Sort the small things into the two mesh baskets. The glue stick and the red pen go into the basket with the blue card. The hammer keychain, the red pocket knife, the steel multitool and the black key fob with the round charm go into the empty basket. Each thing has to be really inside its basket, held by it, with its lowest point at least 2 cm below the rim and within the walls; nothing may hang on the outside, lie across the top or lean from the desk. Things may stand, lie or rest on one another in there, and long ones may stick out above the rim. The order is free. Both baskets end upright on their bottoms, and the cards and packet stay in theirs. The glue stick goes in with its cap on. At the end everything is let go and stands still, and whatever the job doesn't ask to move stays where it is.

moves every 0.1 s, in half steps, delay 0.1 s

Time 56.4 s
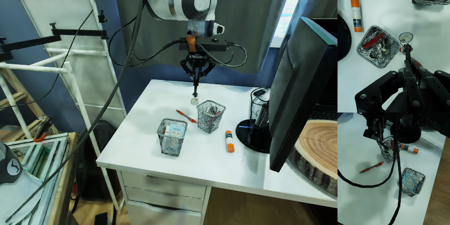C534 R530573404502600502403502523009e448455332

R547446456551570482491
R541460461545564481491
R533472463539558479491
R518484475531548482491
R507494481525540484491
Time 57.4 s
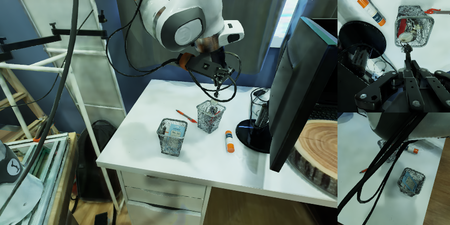C534 R547569393536588531434501575009e444449324

R487490511
R487490511
R487492509
R489492509
R490492505
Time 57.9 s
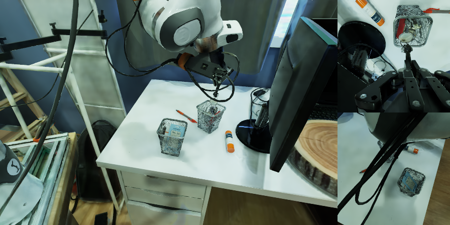C534 R546569394536588531434500575009e443449324

R492494501
R494496496
R496498494
R498500496
hold
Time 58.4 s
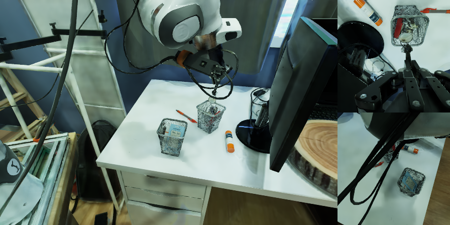C534 R545567395535588531434499575009e442449324

hold
hold
hold
hold
R497520508
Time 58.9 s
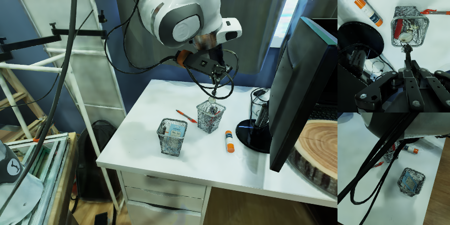C534 R545567394534589531434500575009e443449324

R493538519
R494568521
R498592524
R506608520
R511616517504502496491
R515606515504502496491
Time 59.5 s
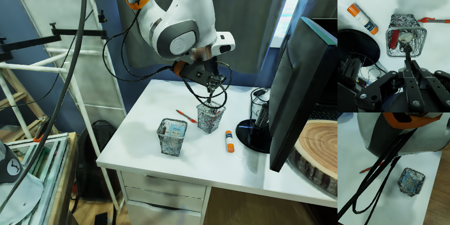C534 R542579396532590530433499574009e447452327

R517594515504502494491
R519570517504500494491
R521552518504500494491
R521536518504498494491
R521524516504498494491
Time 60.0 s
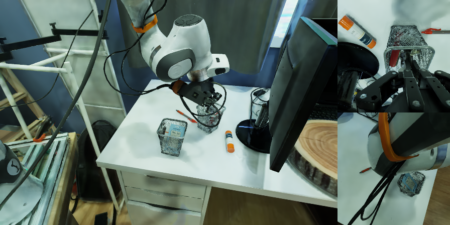C534 R541593395532590530434498575009e454459331

R519516517504498494491
R519510517504498494491
R519508515504498494514
R519508515504498494510
R515510513504500494510
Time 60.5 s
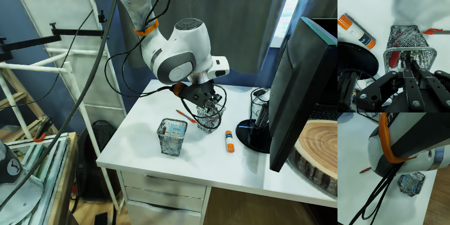C534 R542594396533589531433499574013e456461331

R511510509
R504506506
hold
R498496502
R498494500
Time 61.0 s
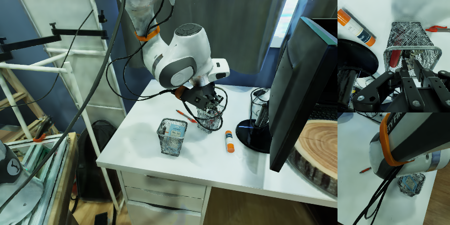C534 R544596398535588532433500574019e458463332

R496494498
R496496498
R496496498
R496496498
R496496498
R496496498
R496496498
R496496498
R496496498
R496498496
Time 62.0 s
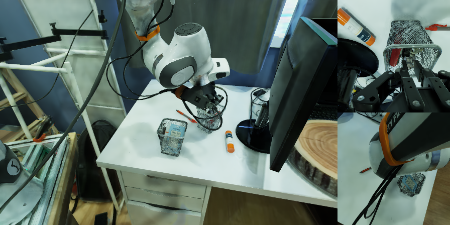C534 R544596398535588532433500574019e458463332

R494500496
R494500496
R496502496
hold
hold
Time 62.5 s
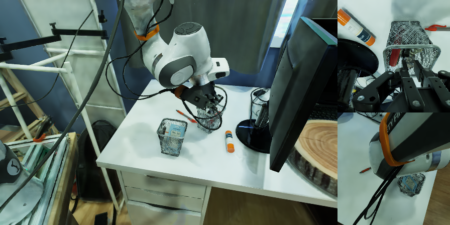C534 R544596398535588532433500574019e457462332

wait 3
R500480500
R500460500
R500432498498502502500
R498414494496504504500
R499418484493526513500
R500430474490546521500
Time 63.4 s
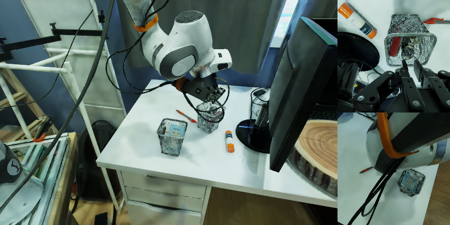C534 R545587398535588531435499576019e453459331

R502456468488568529500
R506474471489580535500
R516494471493586537536
R527508466495588537536
R535522463501590536533
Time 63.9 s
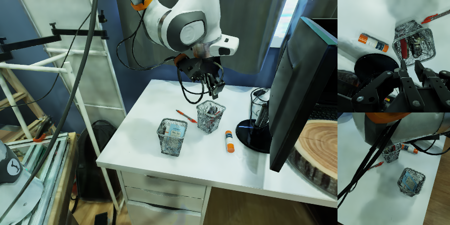C534 R543579390526596512474494596026e443453336

R538532467505592538524
R540544475513592535515
R539550479517592535506
R539554481523590532500
R539556479526590530500
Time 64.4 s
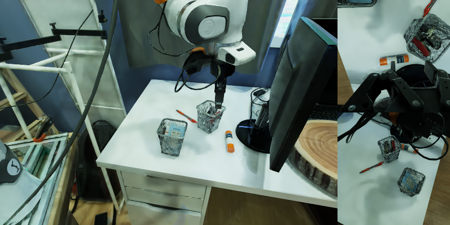C534 R546583381509599508534489593056e447457337

R541556481530590526500
R537558483532590524500
R535560487536590519500
R535560489537592513500
R539564487538592505500
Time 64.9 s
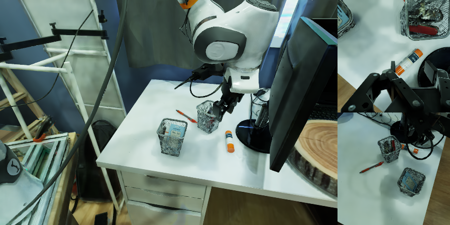C534 R550591374502597525581484556056e454461335

R537570481538594501500
R531570480534586497500
R527568480530580496500
R525562486524562494500
R523558488517550493500
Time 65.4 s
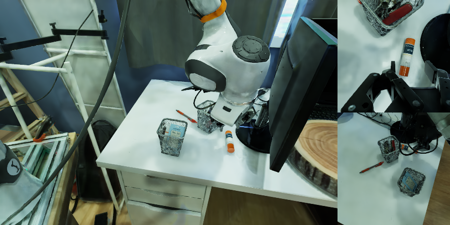C534 R555601369520589541598478499056e460465331

R521552492510530493500
R522546496504518494500
R524536502500508494500
R524526504500504494500
R523522506
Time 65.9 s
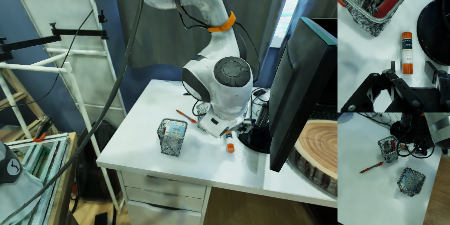C534 R556607368528586542596478481056e463468329

R520520504
R520520502
R520520502
R516518501
R512516501
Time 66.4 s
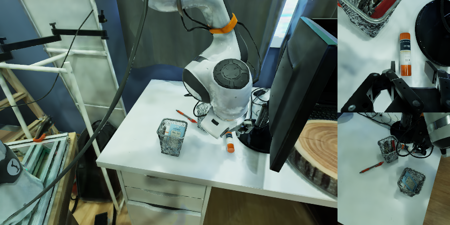C534 R557608368530586542595476481056e464469330

R508508501
R504502502
R500496500
R498494500
R496494498
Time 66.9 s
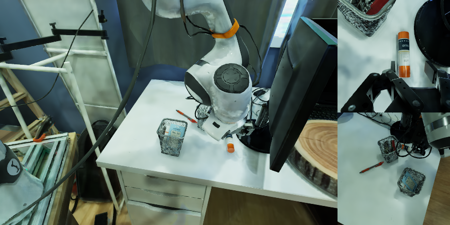C534 R559610368531586541595475480056e466471330

R496494498
R496494498
R496494500
R496494500
R496494500
R496494500
R498510504
R501526510
R503546516500502502500
R509564519
R515570517
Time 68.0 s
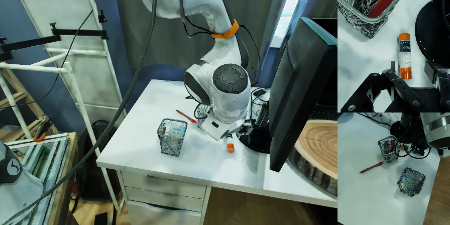C534 R558611370531585542595476480056e467472330

R521570516
R523560512
R523548510
R521536508
R519528507
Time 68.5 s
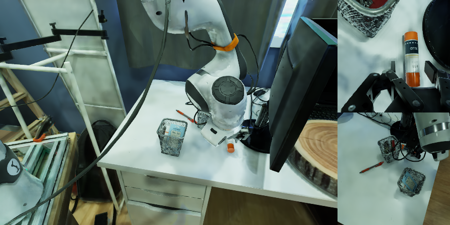C534 R559619372530586542595477480056e470478332

R516522505
R514520503
R512520501498500498460
R510520501498500498460
R510520501498500498460
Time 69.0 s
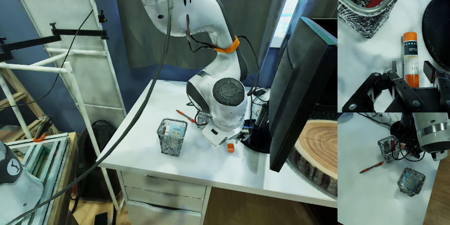C534 R560620372530586542595476480047e471480332

R508518501498502498460
R506514502500502500467
R502510502500500500474
R498510500500500500475
R496510500500500502475
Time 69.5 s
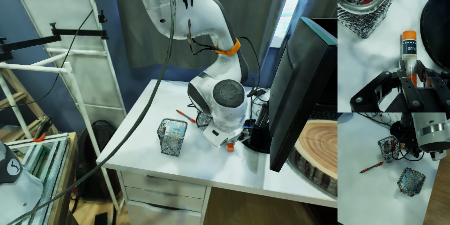C534 R561621373531585541595475479026e471481333

R496510500
R496510500
R496508500
R496508500
R496510500
R496510500
R496510500
R494508500
R494510498
R494510498
R494510498
R494510498
R494508498
R494510498
R494510498
R494510498
R494510498
R491488487496490502490
R486468475494478504490
R469434458488456507490
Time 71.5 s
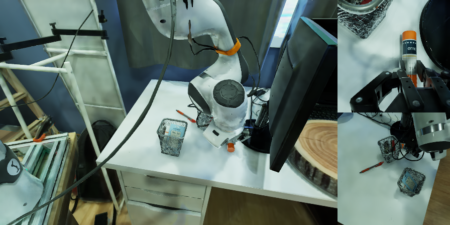C534 R562621372531586541595474481026e471480332

R450400444485440509490
R425374442481426511490
R406356447479418512490
R391358458477414510490
R381370465472412506490
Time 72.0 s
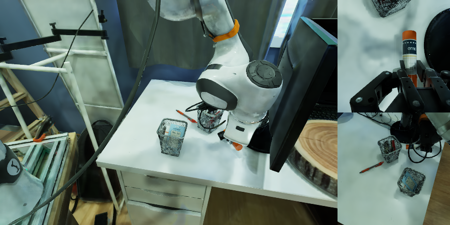C534 R559609364513591540593475526026e466472330

R379388469472410502490
R381400471472408498490
R389412470471408494490
R397418470473408490490
R403422469475408486490
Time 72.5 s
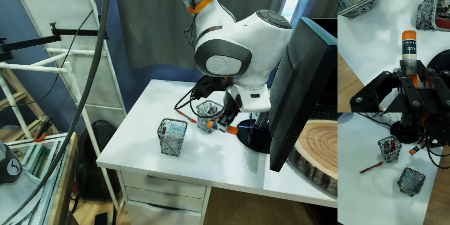C534 R547593363499597525562481576026e455459328

R408424471477408484490
R414428470480410479490
R420432472482410475490
R424438474488410469490
R422442478489410467490
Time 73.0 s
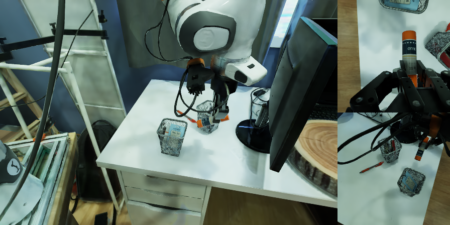C534 R538584362503599513506487599026e444451326

R417448484495410464490
R413450489499410464490
R405454493507410463490
R407458493512420467490
R419464486510436473490
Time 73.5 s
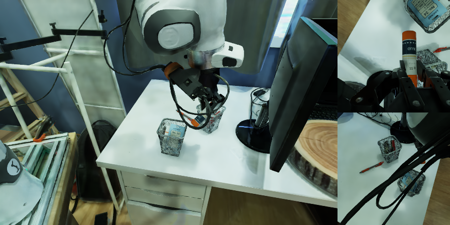C534 R530578365518597519450493586026e434444321

R423468486510444477490
R429472487511452481490
R427474492513452481490
R433476493513456481490
R428478497517450481490
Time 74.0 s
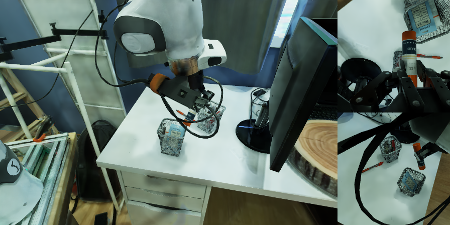C534 R521576366522592533423496564026e427441319

R420478502523444480490
R420482508525444484490
R427480510525448486490
R442480504521462490490
R454482500517472493490
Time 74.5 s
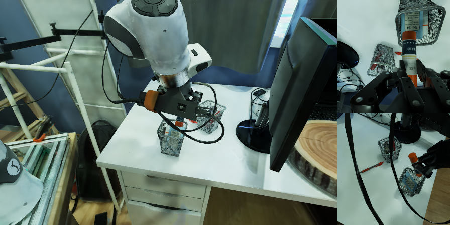C534 R511577368519585549407500537026e424440317

R464482497514484497490
R470480496512490499490
R474478496510494499490
R476478496508496501490
R475478494508498501490
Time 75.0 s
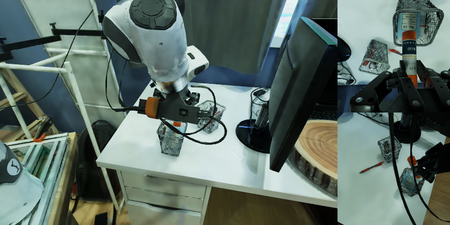C534 R509578369517583553404501529026e423440316

R475478494508498501490
R479478494508498499490
R486480495
R492484497
R496492500
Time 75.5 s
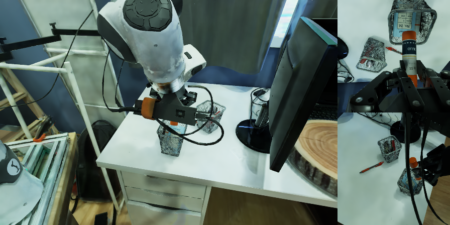C534 R507575368516581556404500528026e421439314

hold
R502504502
R504506502
R504506502
R504506502
R504506502
R504506502
R504506502
R504506502
R504506502
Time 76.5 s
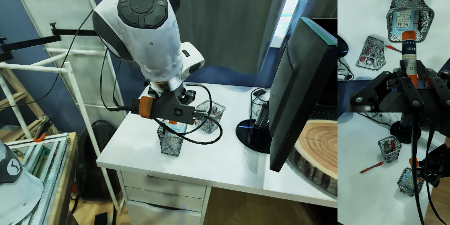C534 R506574368516580557404500528026e419438313

R506504504
R506500504
R506500504
hold
hold
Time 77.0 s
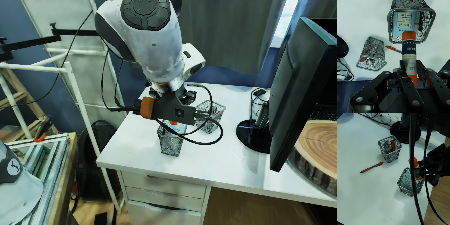C534 R506575368516581557404500527026e420439314

hold
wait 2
R496522498
R494546498498498500490
R494578496
R496600496
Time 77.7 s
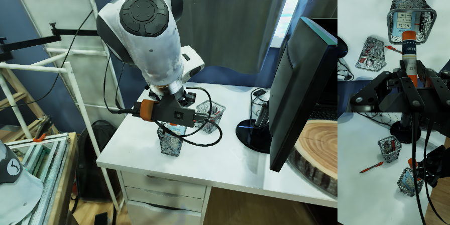C534 R506577368516580558404500527026e422440315

R502604496
R506598498
R508578499
R510558503
R508536503
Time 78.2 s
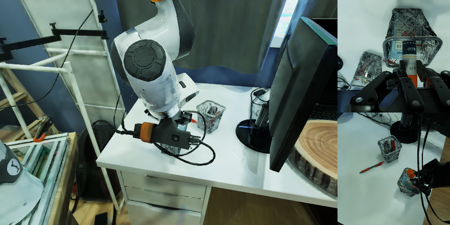C534 R505594367516581556404500527026e435444322

R508520503
R506508504
R504500504
R502498502504500500514
R500496502504500500510
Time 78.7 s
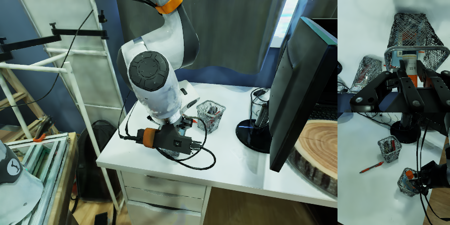C534 R506598368515582556404500527026e439447324

R500498500502500500510
hold
R502498496
hold
hold
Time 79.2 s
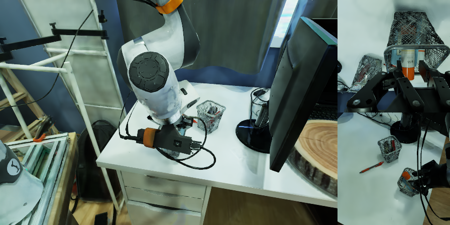C534 R506598368516581556404500527036e439447324

hold
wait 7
R498482500
R498464500
R498436502
R496414502
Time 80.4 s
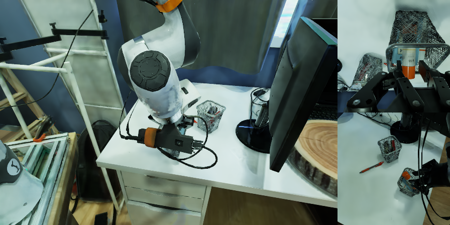C534 R506596368515581557403500526036e438446323

R492410523484492505500
R489416537473482508500
R489438539470484506500
R492464557464482505500
R498486550466486501500
